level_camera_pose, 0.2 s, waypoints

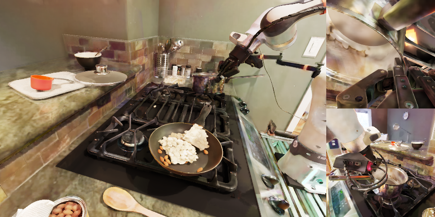R 273 221 725, -54 83 -10, 26 5 -97, 7. Camera 387, 3 48 88, 100 -6 0
R568555431446583490526505403007

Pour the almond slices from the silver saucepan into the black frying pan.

R569558434441580499531521407000
